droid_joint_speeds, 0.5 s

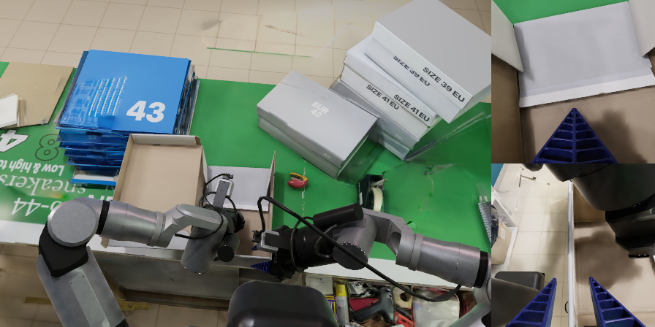R joints 73 -143 -91 -127 -127 34 -124, 284 15 106, -3 74 -67, 100 3 -1, 40. L joints 67 156 78 -129 57 63 -8, 426 104 33, 61 -8 -79, -14 -99 -1, 0. Camera 19 28 1030, 49 3 -87, 10 -100 2

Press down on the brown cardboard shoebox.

[0.02, -0.01, 0.02, -0.01, 0.03, -0.03, 0.00, 0.72, 0.04, 0.03, -0.02, 0.03, -0.06, -0.01, -0.02, 1.00]
